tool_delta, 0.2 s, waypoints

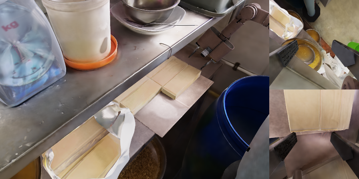R 334 697 843, -42 90 13, -67 -40 63, 82. L -238 345 3, 8 100 2, 3 1 -100, 82. Camera 775, 0 74 67, 100 0 0

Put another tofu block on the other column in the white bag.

R489500501499492499500 L500500500
